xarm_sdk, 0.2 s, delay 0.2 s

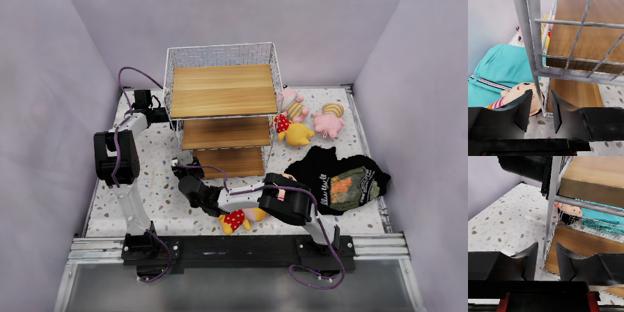R 282 182 139, 93 34 -12, 35 -93 8, 37. L 469 172 146, 20 -97 -16, -98 -20 1, 38. Camera -150 6 980, 47 0 -88, -1 -100 -1
right.set_servo_cartesian([282.1, 182.2, 139.2, 148.2, -81.6, 52.3])
right.set_gripper_position(358)
left.set_servo_cartesian([468.9, 171.9, 146.3, 177.2, -80.7, -75.4])
left.set_gripper_position(367)

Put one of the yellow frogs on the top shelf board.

right.set_servo_cartesian([279.0, 188.6, 135.5, 175.1, -82.5, 27.3])
right.set_gripper_position(382)
left.set_servo_cartesian([461.9, 170.6, 139.8, 171.3, -80.9, -70.0])
left.set_gripper_position(384)
